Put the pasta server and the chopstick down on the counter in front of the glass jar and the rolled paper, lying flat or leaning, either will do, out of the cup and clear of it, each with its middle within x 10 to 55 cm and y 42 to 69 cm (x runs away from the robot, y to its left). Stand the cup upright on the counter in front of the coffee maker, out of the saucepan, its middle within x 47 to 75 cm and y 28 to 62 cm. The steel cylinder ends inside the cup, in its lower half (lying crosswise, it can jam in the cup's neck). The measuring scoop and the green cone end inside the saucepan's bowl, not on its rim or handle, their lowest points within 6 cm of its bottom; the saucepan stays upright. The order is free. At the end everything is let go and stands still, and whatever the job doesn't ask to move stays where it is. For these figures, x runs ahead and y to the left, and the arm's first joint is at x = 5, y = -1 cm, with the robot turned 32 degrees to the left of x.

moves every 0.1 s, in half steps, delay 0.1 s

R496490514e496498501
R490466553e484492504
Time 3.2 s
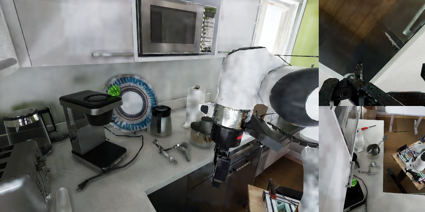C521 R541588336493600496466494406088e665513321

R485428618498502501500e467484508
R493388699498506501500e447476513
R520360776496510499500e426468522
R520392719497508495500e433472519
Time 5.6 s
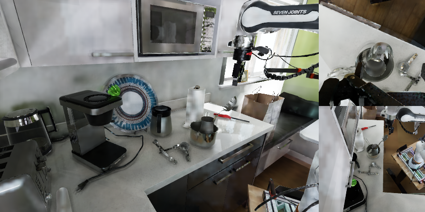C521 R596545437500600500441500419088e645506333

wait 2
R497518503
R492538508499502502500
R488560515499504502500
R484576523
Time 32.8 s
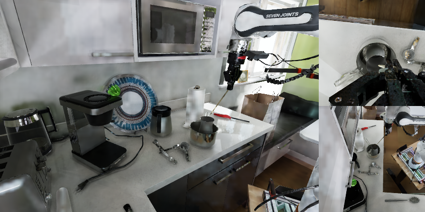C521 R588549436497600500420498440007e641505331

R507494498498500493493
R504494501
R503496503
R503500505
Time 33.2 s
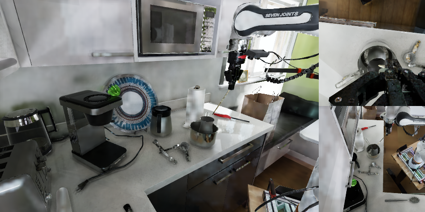C521 R589548435500600499420499440007e640505331

hold
hold
hold
hold
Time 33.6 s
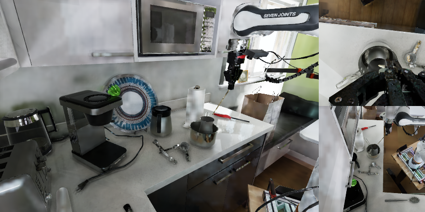C521 R589548436500600499420500440007e640505332

hold
hold
hold
hold
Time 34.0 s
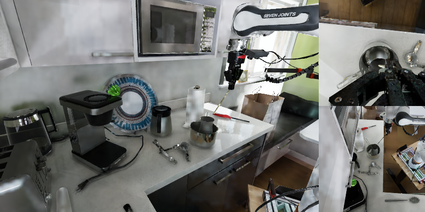C521 R590548436500600499420500440007e640505331

hold
R480504482503500503493
R462508465507500504493
R442512447509500506493
R428518435512500509493
R423522430513502512493
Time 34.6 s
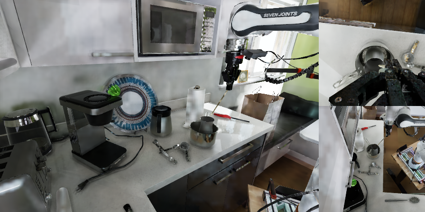C521 R585548432501600501420501440007e640505330

R444522446511502513493
R442522445511502513493
R438524444512502516493
R426526437512502516493
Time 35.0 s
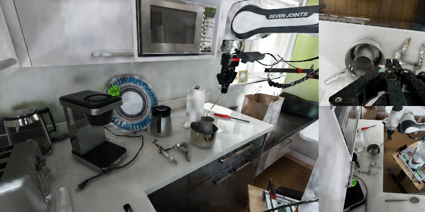C521 R576550425499600506420502440007e643506324

R440524445511500513493
R439524442511500513493
R437524440510500515493
R426524435512500516493
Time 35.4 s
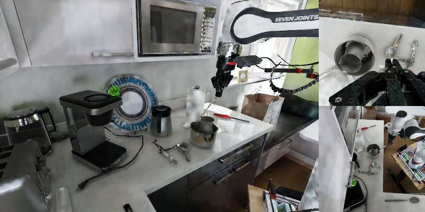C521 R567552417496599511420503441007e645507320

R442522445509500515493
R441522443509502515493
R437522442510502515493
R428522435512502516493
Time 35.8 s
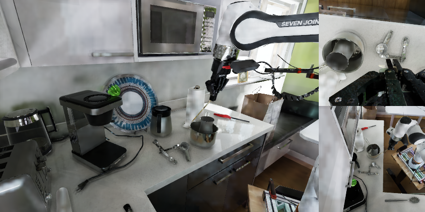C521 R558554410492599515420503441007e647508316

R442520445509500513493
R441520443509500513493
R439520442509500515493
R430522436510502517493
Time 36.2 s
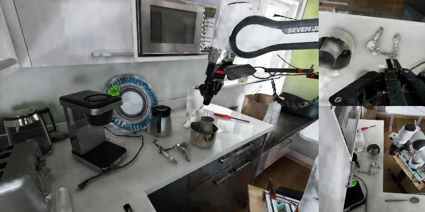C521 R549556402489597520419503441007e648509313

R444520446509500515493
R443520443509500515493
R441520443509500515493
R432520436510502515493
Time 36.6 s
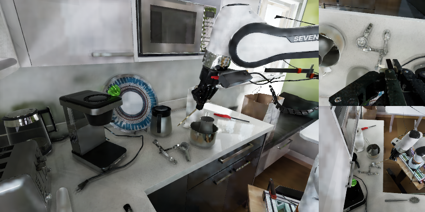C521 R540558394486596525419503441007e649510312

R446518446509502513493
R445518444509500513493
R440518445509500515493
R432518438510500515493
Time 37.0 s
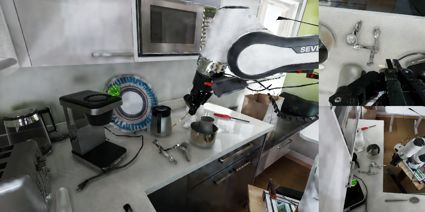C521 R531560387483594529419503442007e648510310

R445516450507500512493
R444520448507500512493
R439522449509500513493
R431524442511500513493
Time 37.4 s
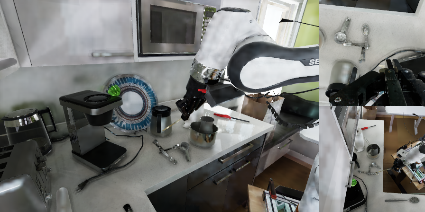C521 R523562378479592533419502442007e647510309

R444522454510500511493
R444524452510500511493
R443526452510502511493
R436530444511502511493
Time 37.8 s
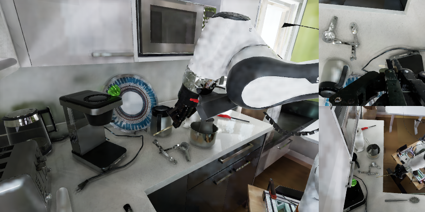C521 R514565370476590537419502442007e645510308

R449526458510500511493
R449528458511500511493
R449530458511500511493
R444536448513502512493
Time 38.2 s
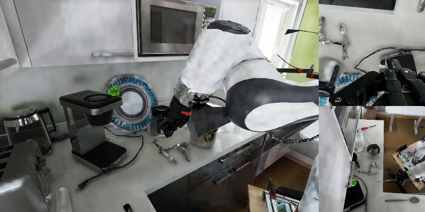C521 R507569361473587541418501442007e642510308

R456530457511502511493
R456534455511500511493
R457536453511500511493
R452544446513500512493
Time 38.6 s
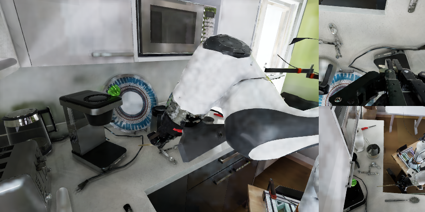C521 R500574353470584546418502443007e638510306

R460536456510500511493
R461540452510500511493
R461542450510500511493
R457550443511500513493
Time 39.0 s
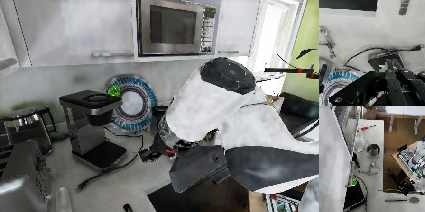C521 R495580345468580550417502444007e634510304

R465538453508498510493
R466540450508498510493
R466544448510498511493
R463552438511498513493
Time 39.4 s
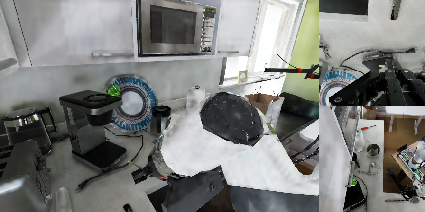C521 R491587337465577554417502444007e630511302

R470544451508498510493
R472546449508498510493
R470546449510498511493
R466554441511498511493
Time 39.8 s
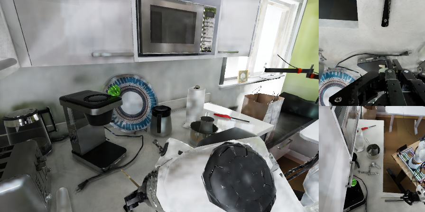C521 R488595329463573557417502444007e626513298

R473542454510498511493
R473542454511498511493
R472544451513498512493
R467552444515498512493
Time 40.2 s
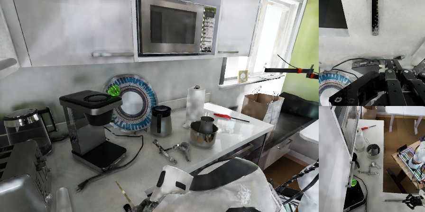C521 R485602320461570559417501444007e621516294

R472542457514498510493
R472544457516498510493
R471550455513500512493
R467560446513500512493
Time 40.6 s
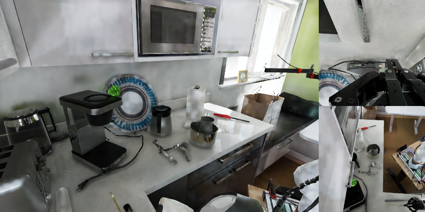C521 R482609312459566563417501444007e618522286

R472546459511500511493
R472554464512500509493
R472562466510500509493
R474554472508498508493
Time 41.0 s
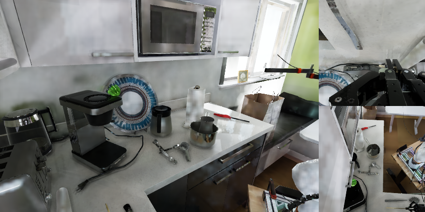C521 R480617305457562566417501445007e615529278

R475556479506498508493
R477558484505498505493
R479560484503498505493
R479562486
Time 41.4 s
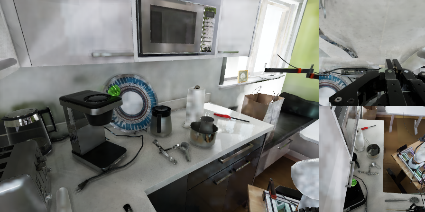C521 R478626301457560567417501445007e613535273

R481560487
R480560489
R484544492501498504523
R485530494501498504523
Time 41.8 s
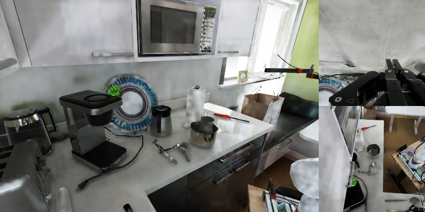C521 R477633299457559568416501445007e610540270

R489520495499498504522
R490510497499498504513
R490508497
R490506497
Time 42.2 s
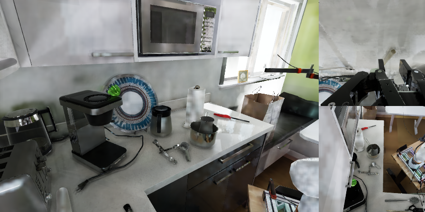C521 R476636299456559568416501445030e609543269

R492506500
R496504501
hold
hold
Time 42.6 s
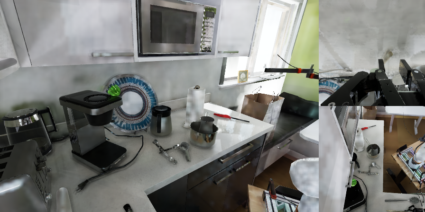C521 R475637299455559567417500444030e609544268

hold
hold
R504472501499500498500
R505450503495500497500
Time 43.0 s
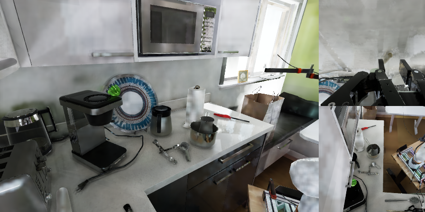C521 R475637299455559567417500444030e609544268

R511410505489500493511
R522382504487498486511
R532382502484498481513
R543398503483500479500
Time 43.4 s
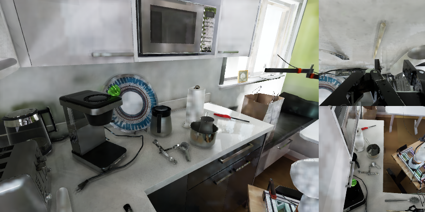C521 R472624300453559566417496444041e611540270

R543444501487500480500
R541480501490498483500
R537504502496498484500
R534510505499498487500
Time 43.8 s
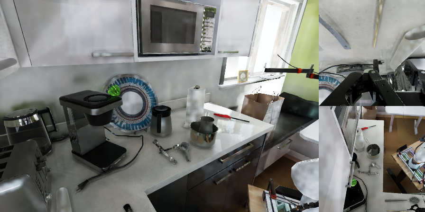C521 R473613299455565562417495445045e613531277

R530510506501498488500
R528508503501498488500
R524504502501500490500
R516500502500500494500
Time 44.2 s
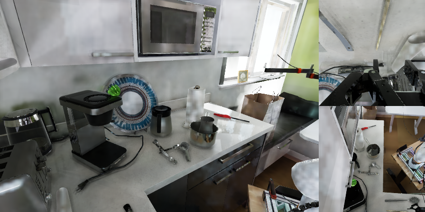C521 R476614300457566562417498444045e614530278

R508498502
R501498502
hold
hold
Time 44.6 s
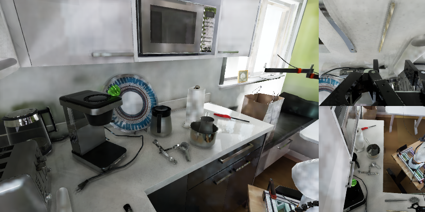C521 R478614300459567561417500444045e615528279

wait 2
R497494505e501502498
R493480517e502498501
R490460537e504492507
R486434558504502501500e509486513
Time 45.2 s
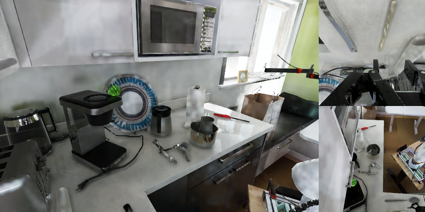C521 R477613301459567562417500444045e615528279

R487412581e511478522
R492396601502502499500e515470529
R499382622501504498500e519462538
R509376639499504496500e523456547
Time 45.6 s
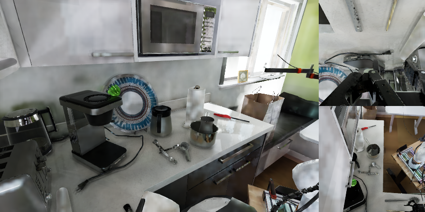C521 R475599314459565565416501446045e616525282

R521374655497504495500e525454554
R533376670496504493500e527450561
R546382684492506490500e530450568
R560394694490506489500e530450572
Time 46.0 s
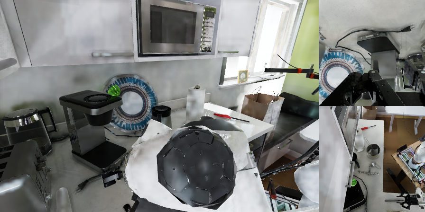C521 R478578341464565567414504450045e619519289

R575408702489504487500e531452577
R588426706485504486500e533456579
R603444705483502485500e534458582
R614464702481502485500e534464582
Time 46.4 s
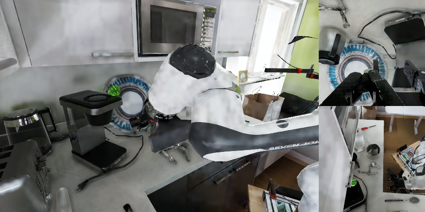C521 R491564376472571565412508454045e623513300

R622484694479500484500e534468582
R631502686479500484500e533474579
R636518673477500484500e532478575
R640530659477498484500e529482570
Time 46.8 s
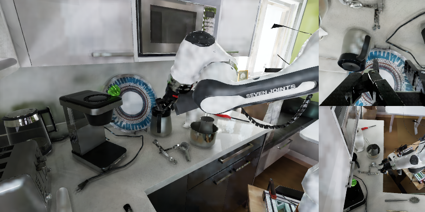C521 R512565409483580557412513455045e628508313

R640540643477498486500e528486565
R638546626478498488500e527490561
R633550608478496488500e527492555
R627550592480496490500e524496548
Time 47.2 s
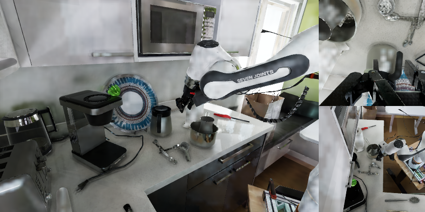C521 R536576433492589545413517453045e630505324

R616546576483496493500e523498539
R603538563485496496500e522498533
R589530548486498496500e520500526
R571518537490498499500e518500519
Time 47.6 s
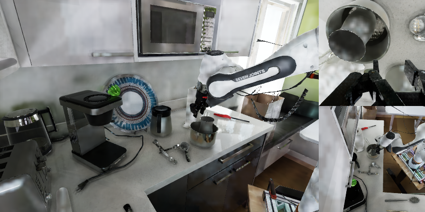C521 R557589445499594534416517449045e632504332

R551506528494498500500e516500510
R528492518e515500504
R510478511e514500495
R498470508504500507500
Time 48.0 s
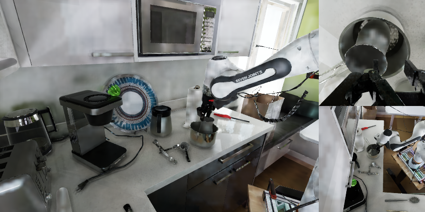C521 R566595448502596528417517447045e633504335

R494464507504502507500
R494464507504502507500
R494464509506502508500
R494462509506502508500
R494464509506502508500
R494470507504502507500
